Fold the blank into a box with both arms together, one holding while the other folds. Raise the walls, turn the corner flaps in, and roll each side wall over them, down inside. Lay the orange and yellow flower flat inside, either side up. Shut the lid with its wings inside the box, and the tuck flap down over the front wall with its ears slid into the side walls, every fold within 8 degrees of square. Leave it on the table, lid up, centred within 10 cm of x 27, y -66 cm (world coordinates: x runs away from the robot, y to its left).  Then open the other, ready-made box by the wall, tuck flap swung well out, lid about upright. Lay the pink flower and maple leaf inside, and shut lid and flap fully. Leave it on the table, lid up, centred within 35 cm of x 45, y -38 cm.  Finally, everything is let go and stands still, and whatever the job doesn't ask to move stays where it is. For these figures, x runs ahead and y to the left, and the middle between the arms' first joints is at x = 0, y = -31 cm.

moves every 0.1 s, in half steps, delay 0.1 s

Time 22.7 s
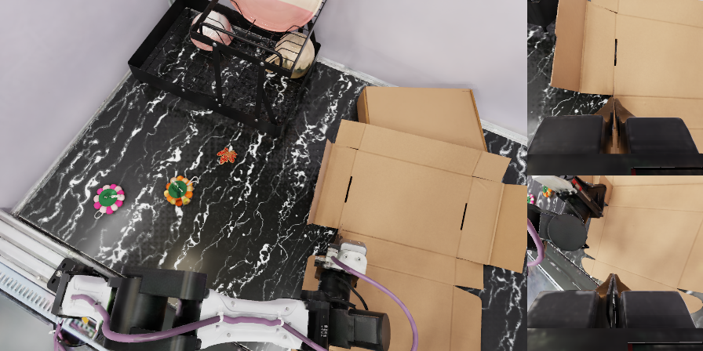C570 R564652222466557574589544507000 L536679281524521595597493477001

L450488538474512506500
L450486543468516507500
L442498545463520512500
L459504529470520511500
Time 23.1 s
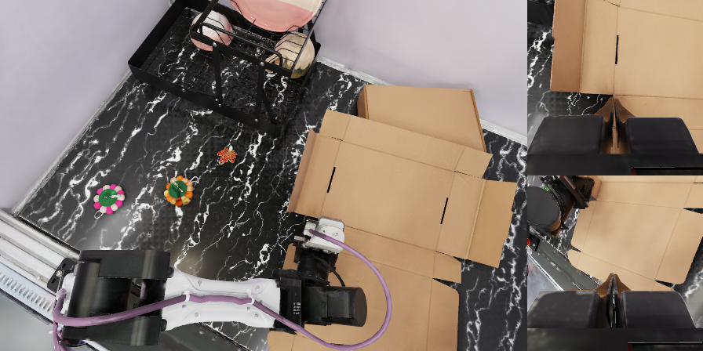C570 R564652222466557574589544507000 L525676288526533591597494475001

L458508528469522513500
L453514526465524515500
L457518517470522515500
L446514513470524515500
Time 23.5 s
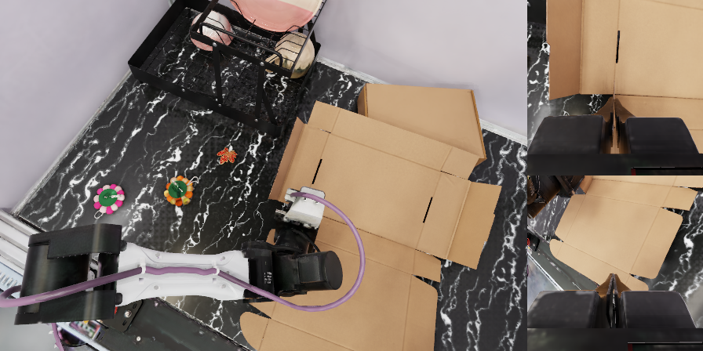C570 R564652222466557574589544507000 L518676294528544585595495471001

L437514504470526515500
L434520497470526517500
R490514498501498502500 L427516501469528518500
R480526496 L427514501470530520500
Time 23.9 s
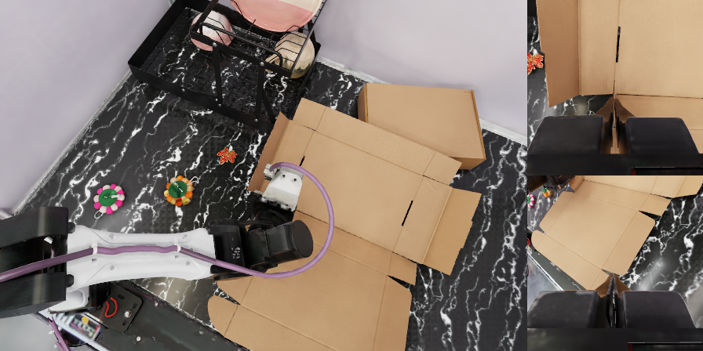C570 R564652222466557574589544507000 L507675298532555577593496464001

R476534496502496504500 L428520495470528521500
R461556493502494508500 L428522476465526524500
R452568493504494509500 L430522454459526525500
R458560496505494506500 L444526450464522522500
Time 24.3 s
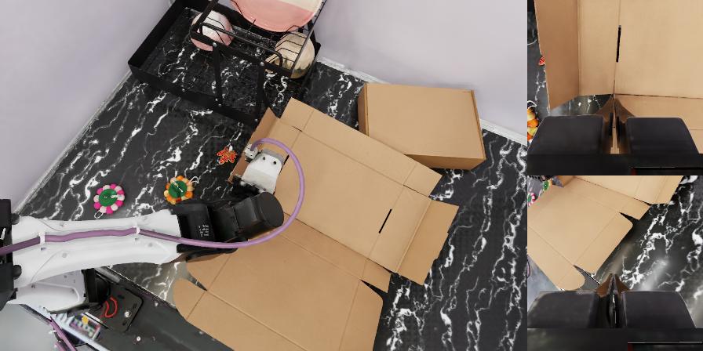C570 R560659220463557573587549507000 L496675300534567566590499456001

R459558498508494503500 L448526432462516523500
R465552502509492500500 L457528423462512523500
R458556501511492504500 L462524419462508521500
R466544504511492504500 L478510433469504513500
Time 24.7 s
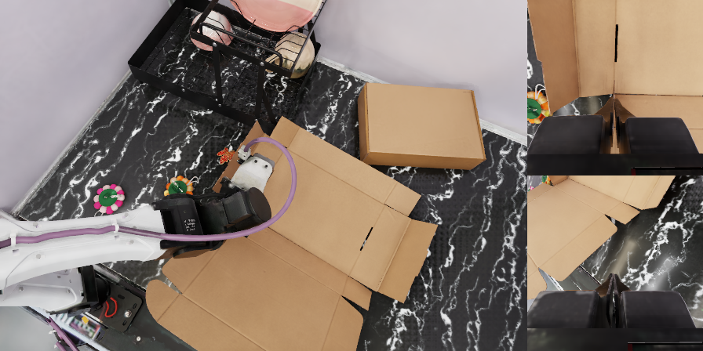C570 R555666219460556573586551507000 L488678294529578556587503452001

R471536505510494502500 L489498438471502505500
R476530505511494499500 L495494445475500504500
R473528504510494502500 L498494447474500502500
R473526504508494503500 L500494451477500503500
